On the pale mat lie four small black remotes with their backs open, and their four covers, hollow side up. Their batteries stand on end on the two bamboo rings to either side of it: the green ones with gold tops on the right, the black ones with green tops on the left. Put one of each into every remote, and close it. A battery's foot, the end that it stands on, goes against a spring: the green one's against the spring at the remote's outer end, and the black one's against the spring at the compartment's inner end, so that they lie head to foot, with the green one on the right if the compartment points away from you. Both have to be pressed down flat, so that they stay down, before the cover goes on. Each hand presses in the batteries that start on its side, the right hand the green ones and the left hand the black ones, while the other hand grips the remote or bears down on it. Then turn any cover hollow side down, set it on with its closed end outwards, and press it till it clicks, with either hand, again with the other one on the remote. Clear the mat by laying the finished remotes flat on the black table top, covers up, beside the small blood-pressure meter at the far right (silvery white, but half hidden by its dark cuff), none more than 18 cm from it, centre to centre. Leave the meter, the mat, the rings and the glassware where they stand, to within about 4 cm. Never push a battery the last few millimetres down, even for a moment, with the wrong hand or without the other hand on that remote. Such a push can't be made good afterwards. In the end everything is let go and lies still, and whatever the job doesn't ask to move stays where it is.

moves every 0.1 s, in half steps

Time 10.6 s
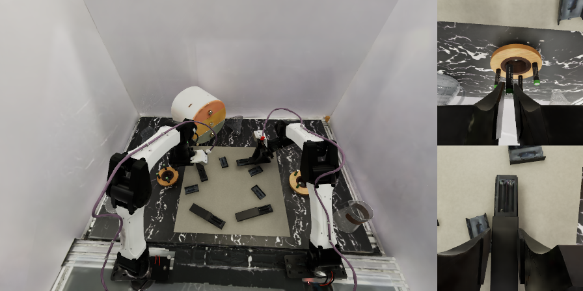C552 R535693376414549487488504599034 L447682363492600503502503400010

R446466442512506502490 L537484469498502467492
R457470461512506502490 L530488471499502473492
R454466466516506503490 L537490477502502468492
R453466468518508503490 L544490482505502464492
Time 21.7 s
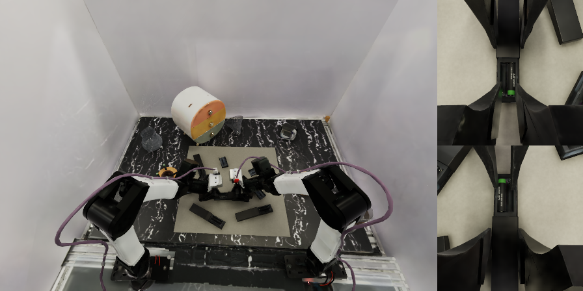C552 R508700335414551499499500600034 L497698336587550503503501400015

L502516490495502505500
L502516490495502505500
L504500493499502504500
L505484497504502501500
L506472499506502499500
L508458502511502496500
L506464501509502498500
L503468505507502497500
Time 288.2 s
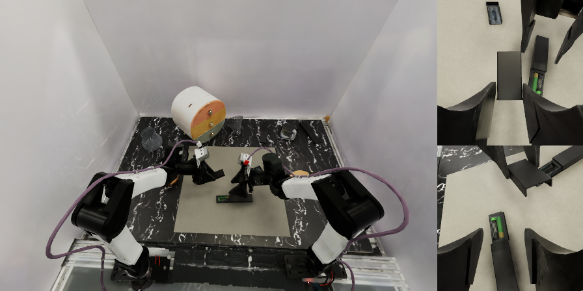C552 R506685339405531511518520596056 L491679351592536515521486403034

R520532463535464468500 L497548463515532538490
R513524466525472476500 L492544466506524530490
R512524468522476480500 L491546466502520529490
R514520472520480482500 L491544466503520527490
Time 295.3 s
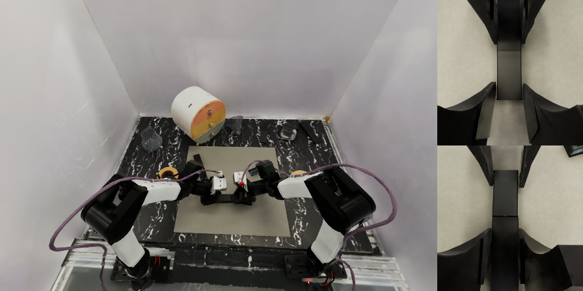C552 R510701332412547498498501600034 L498698333583556502501502400034

L500506500
L500506500
L500504500
L500504500
L500504500
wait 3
L500502500500502500516
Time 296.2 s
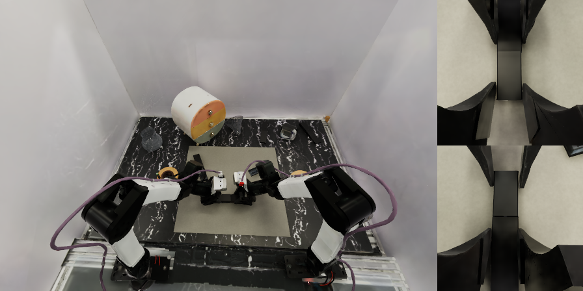C552 R510701332412547498498501600034 L498698333583556502501502400034

L500502500500502500516
L500502500500500500514
L500492502
L502486502
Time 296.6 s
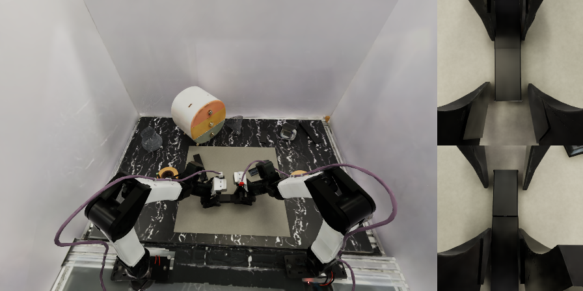C552 R510701332412547498498501600034 L498701333582557501501500400049

L502486502
L502486502
L500470508507500497500
L499456516509500496500
L491444515507500497500
L483442513504498501500
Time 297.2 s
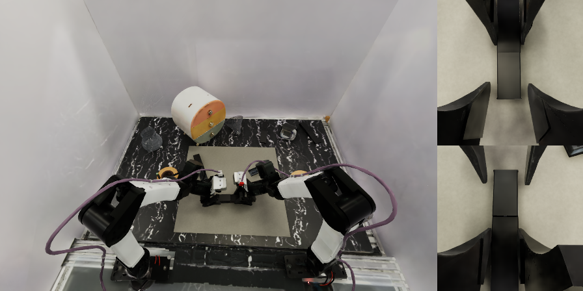C552 R510701332412547498498501600034 L498696333583556502501502400049

L482446509501492504500
L480454506496486507500
L477474502492472511500
L475490501485460515500
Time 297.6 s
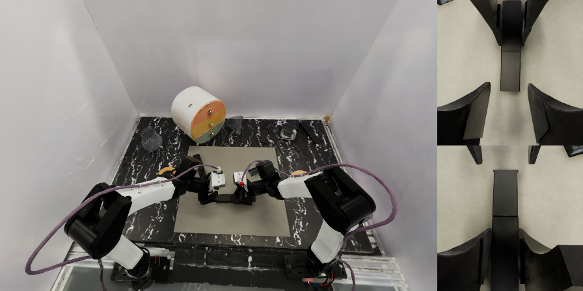C552 R510701332412547498498501600034 L496689333581557508507503400049

L476498506480448517460
L476506499478444518460
L478508500478440518464
L478502506478438516492
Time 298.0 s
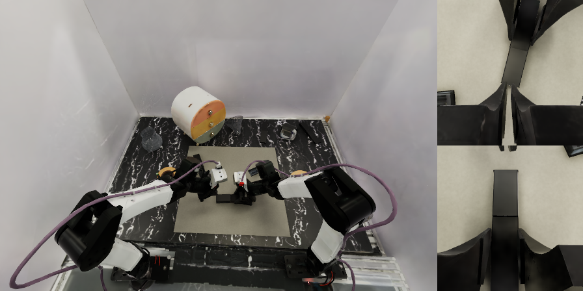C552 R510701332412547498498501600034 L494687334574563522530498405001

L480506508475440515500
L482514509470440517500
L490514510466444516500
L499508514464446515500
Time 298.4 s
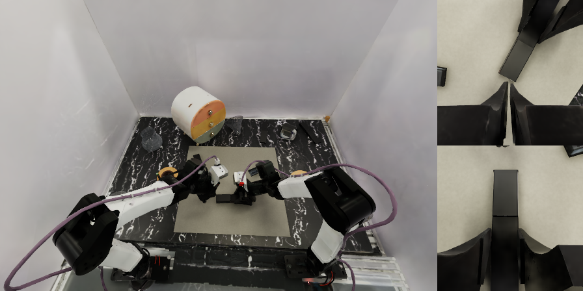C552 R510701332412547498498501600034 L493687334563571530552490415000

L503510515462446515500
L500516510458446514500
L497520505458448514500
L497518504458448514500
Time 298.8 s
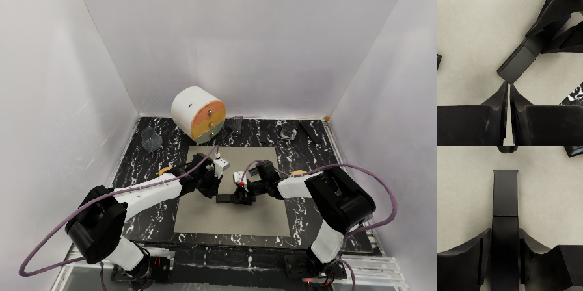C552 R510701332412547498498501600034 L494688335553579530570479432000

L500520502460448517500
L504520501460448517500
L508528500462448517500
L508534500464446517500
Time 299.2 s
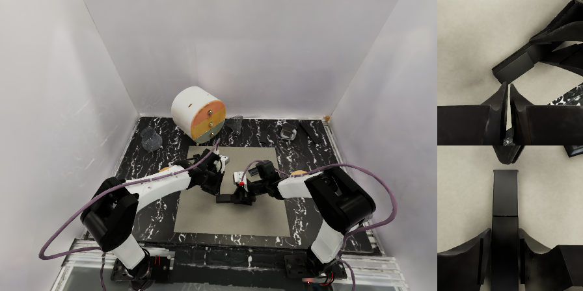C552 R510701332412547498498501600034 L496690336542587526584473453000

L506540499470454517500
L504540499476460516500
L496546497485472513500
L491550496489482512500
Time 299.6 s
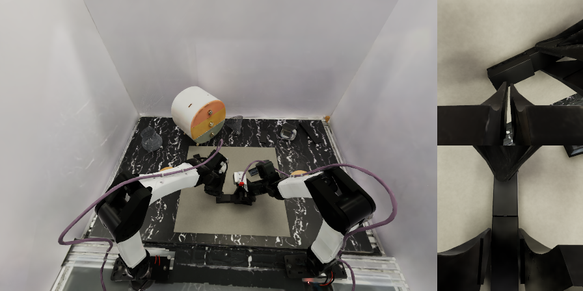C552 R510701332412547498498501600034 L497695335534591522592473470000

L490552498494488509500
L492556500496492507500
L492560500499494506500
L493560503499496506500
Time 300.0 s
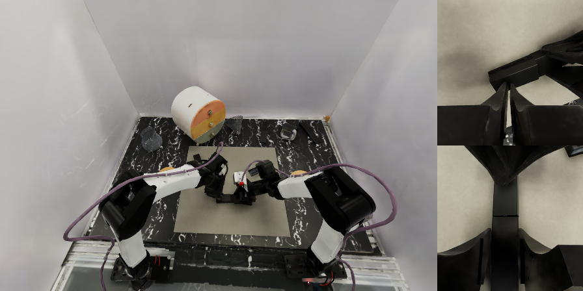C552 R510701332412547498498501600034 L497698334532592522593474473000

L493556503499496506500
L493554503498496508500
L497530505501496504500
L502508513504496503500
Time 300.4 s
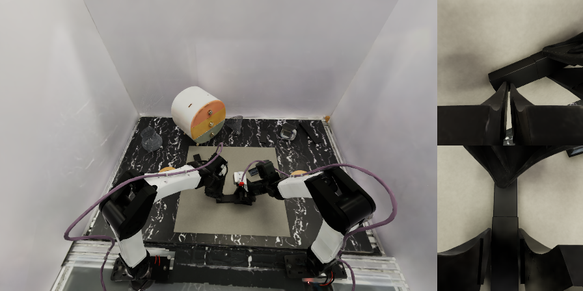C552 R510701332412547498498501600034 L497699334533592522593474473000

L504484511
L506462509502496500500
L518456510503496495500
L531454508502498488500
L532478502500498488500
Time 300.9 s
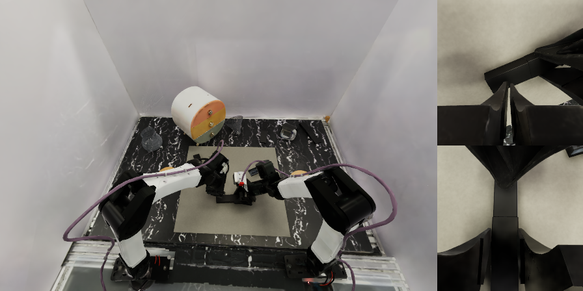C552 R510701332412547498498501600034 L499696335534591523592472474000

L531498498498498489500
L525514499498498491500
L518528503
L509544504
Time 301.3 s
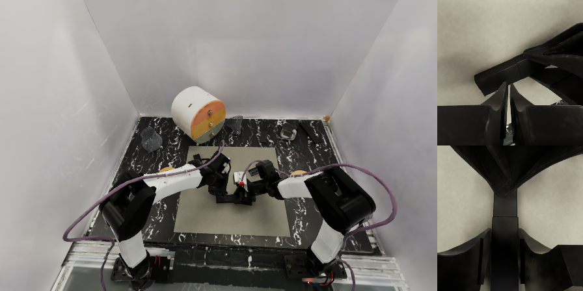C552 R510701332412547498498501600034 L502696335538590524591469473000

L504558499
L500562498
L502558500
L502550500
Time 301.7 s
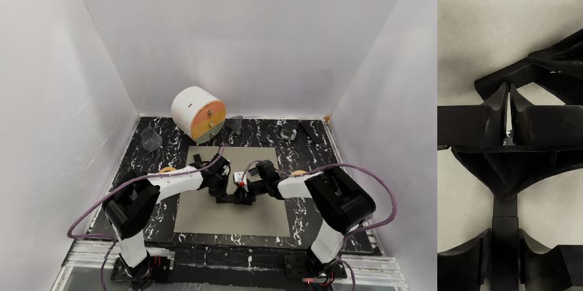C552 R510701332412547498498501600034 L502699335538590523591468474000

L502552500
L507530505500498500500
L511510508502498498500
L506484509
L500460510
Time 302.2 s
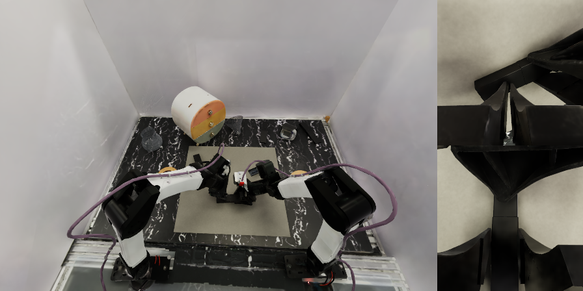C552 R510701332412547498498501600034 L502699335538589524591468474000

L486446509501498504500
L469436510500498508500
L462440509502496511500
L458454508504498513500
